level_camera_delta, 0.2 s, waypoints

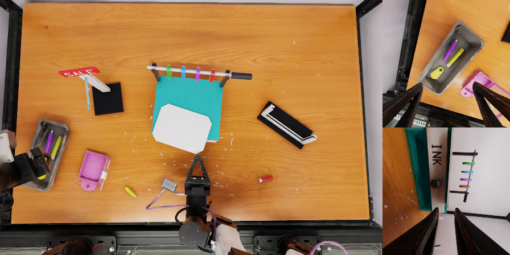R 31 668 -37, 4 5 100, -1 -100 5, 26. L -414 642 -46, -8 98 18, 93 0 38, 88. Camera 755, 2 100 8, 100 -2 0

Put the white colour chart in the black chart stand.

R499500501500500500501 L500500500500500500501
